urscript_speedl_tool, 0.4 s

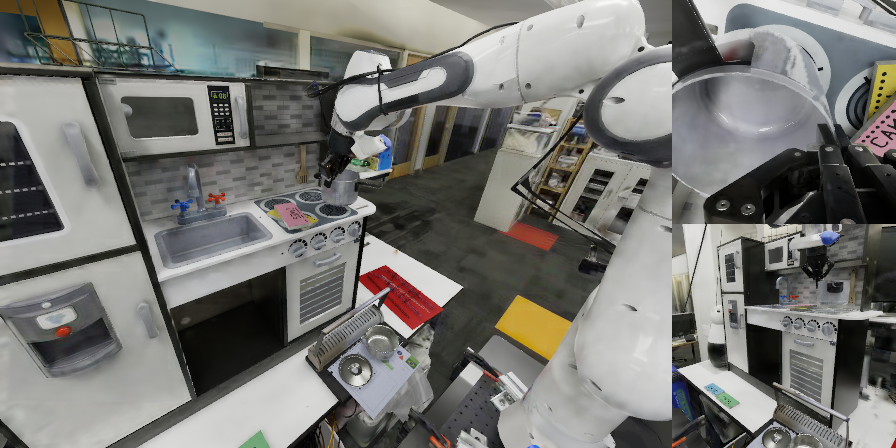R -4 278 757, -23 95 20, -61 2 -79, 5. Camera 907, 3 48 88, 100 -6 0

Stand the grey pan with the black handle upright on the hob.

speedl(in_tool([-0.007, -0.007, 0.055, 0.00, 0.00, 0.00]), a=5)
rq_move(255)
